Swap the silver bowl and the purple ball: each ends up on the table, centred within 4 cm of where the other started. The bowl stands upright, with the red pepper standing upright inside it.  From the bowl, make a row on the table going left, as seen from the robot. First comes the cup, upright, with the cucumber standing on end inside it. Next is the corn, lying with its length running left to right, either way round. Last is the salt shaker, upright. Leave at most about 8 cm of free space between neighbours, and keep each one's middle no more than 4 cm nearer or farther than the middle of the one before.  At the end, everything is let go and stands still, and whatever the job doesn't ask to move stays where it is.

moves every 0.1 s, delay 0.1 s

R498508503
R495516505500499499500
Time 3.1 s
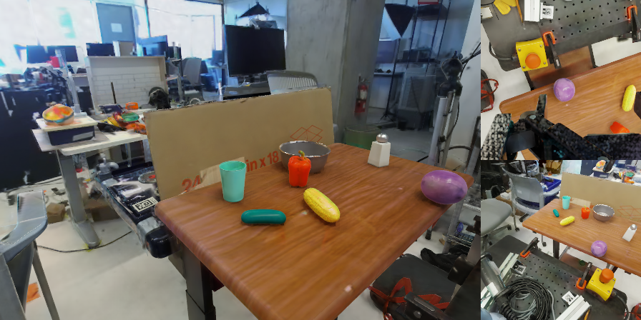C521 R610490340483598491410481460088e648401232

R491529510501499498500
R487539514502498498500
R488533512502498498500
R488536513502497497500
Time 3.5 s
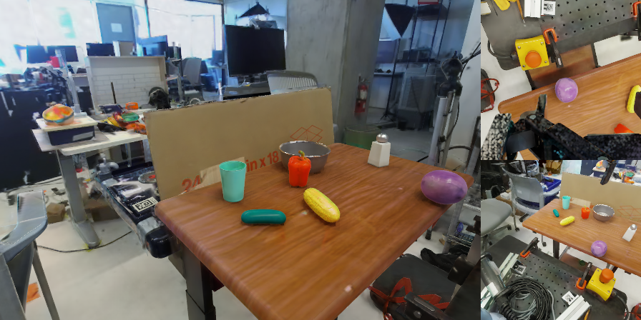C521 R607498343485598492410483459088e646399237

R487537515502496497500
R486541516503496496500
R485545517503495496500
R485547518503495495500
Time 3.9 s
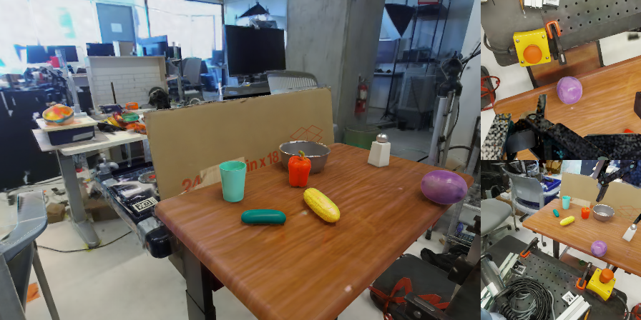C521 R604509347488599494411486457088e642397245

R485547518503495495500
R489535514502496496500
R489535514502496496500
R488536516503496496500
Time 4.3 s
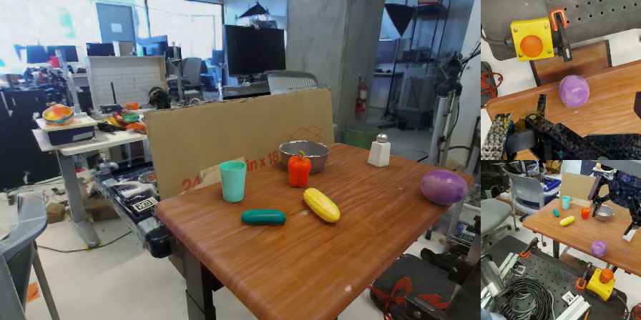C521 R600522350492600495412491454088e636395256

R487536517503495497500
R486541517503495496500
R485542517502495496500
R487536516502496497500
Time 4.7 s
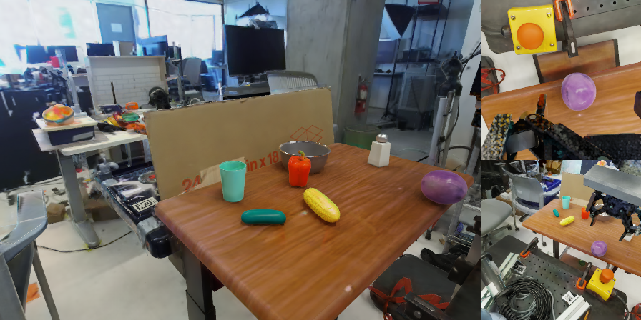C521 R598531353496600497413495451088e631395265

R487531517502497498500
R488526517502498499500
R489522516
R489518514501498499500
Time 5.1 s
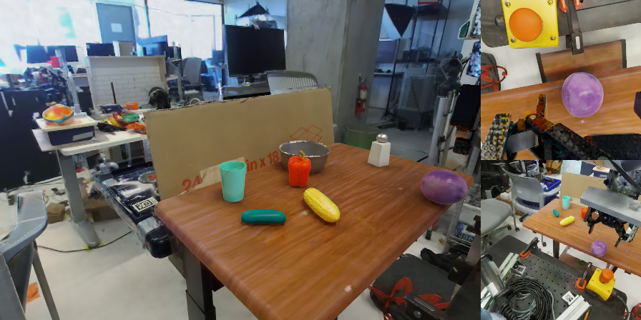C521 R595541356499600499414498449088e624396275

R490515512
R491512511
R491510510
R492509510
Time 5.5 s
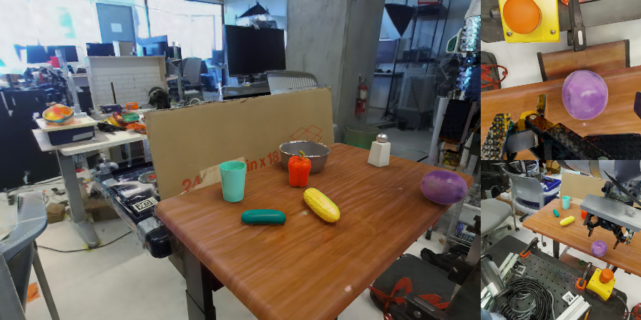C521 R594546358500600499414499448088e620398280

R492509509
R492509509502498501500
R492507508
R493504507
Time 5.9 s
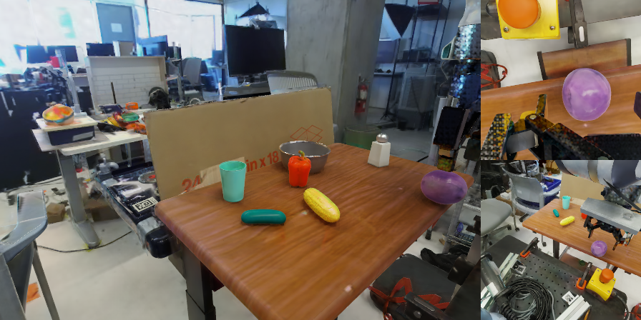C521 R593548359500600499414500448088e618399282

R494501506
R494500506
R494499506
R494499505
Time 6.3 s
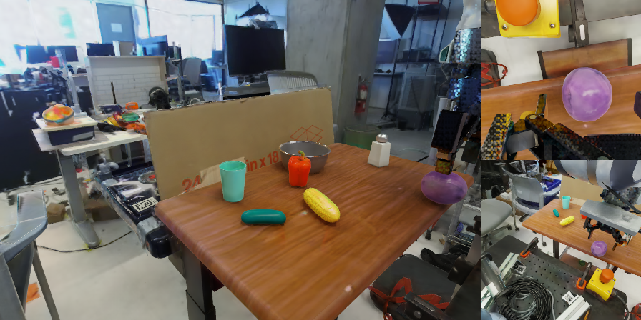C521 R593549359500600500415500448088e617400283

R495500504
R497500503
hold
hold
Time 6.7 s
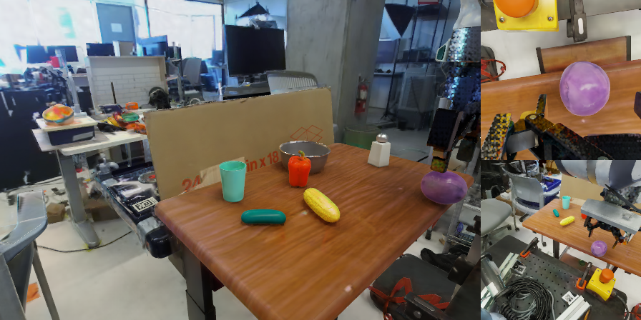C521 R591549360499600500415500447088e617400284

hold
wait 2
R500506501500497500500
R499512503500494500500
R499520503499491499500
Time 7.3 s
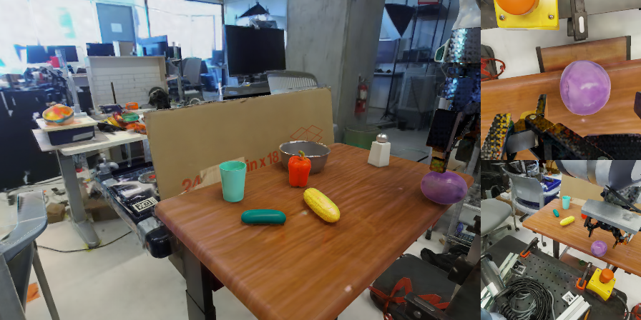C521 R591550361499600501417499445088e616400285

R500526503499490499500
R500527503499492499500
R502526503500496500500
R503521503
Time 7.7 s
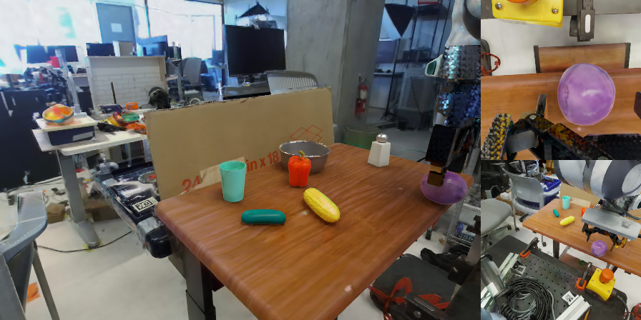C521 R590557361500600500422500438088e612403290

R503516503
R503509503
R502504503
R502500503500500500460
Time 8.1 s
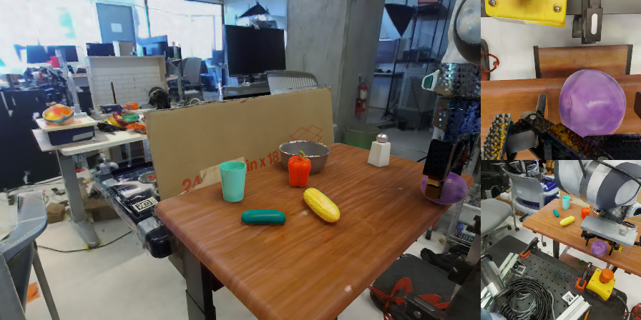C521 R591561361500600500422500438088e610405293

R502499502500500500460
R502498501500500500460
R502499500500500500460
R501499499500499500460
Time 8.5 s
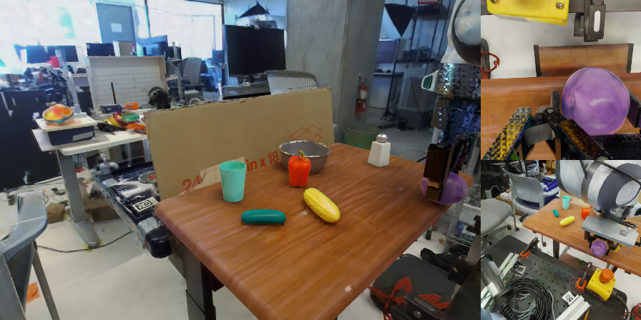C521 R591561362500600500422500438060e610405294

R501499499500499500460
R500498499500500500460
R500498499500500500460
R501490498500500500460
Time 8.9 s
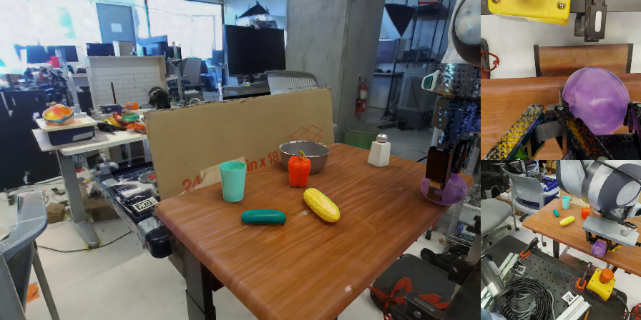C521 R591561362499600500422500438049e611405294

R501483496
R501470496
R502459495
R503464493
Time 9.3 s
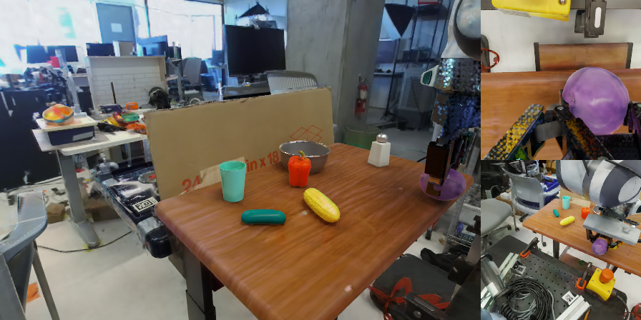C521 R590558363499600501423500436049e612404292

R504474492
R504485490498502499490
R504494489498502498490
R504497489498502498490
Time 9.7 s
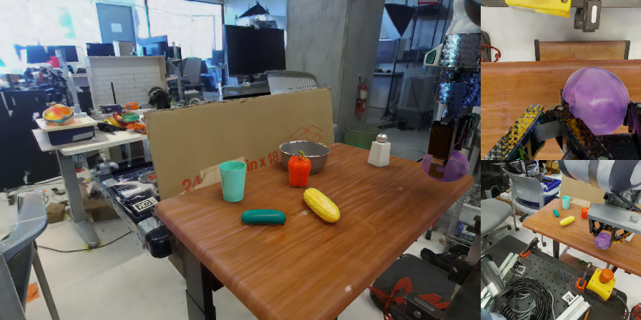C521 R590551363498600501423500436049e615401287

R503497490498503499490
R502497492
R500496495
R499496497
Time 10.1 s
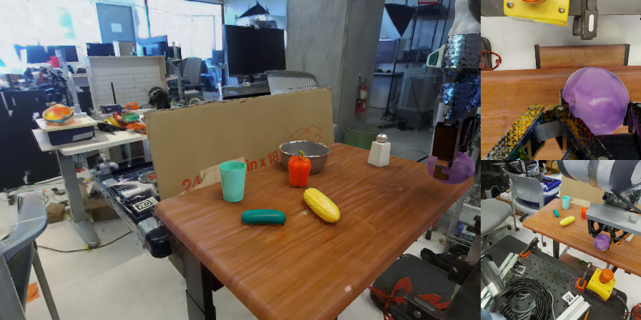C521 R591551361500600500422499437049e616401286

R499498499
hold
hold
hold
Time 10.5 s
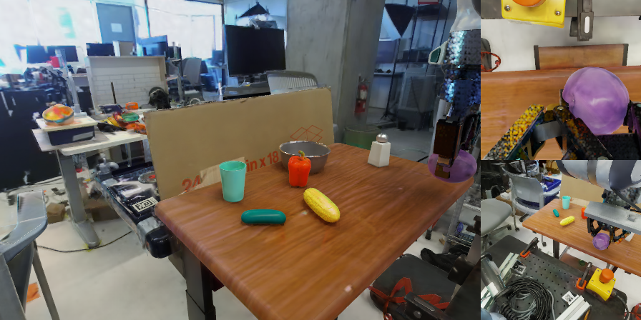C521 R591550360499600499422499438049e616400285

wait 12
R493502504
R486502508
R473502514
R462503519
R453505521
R450506523
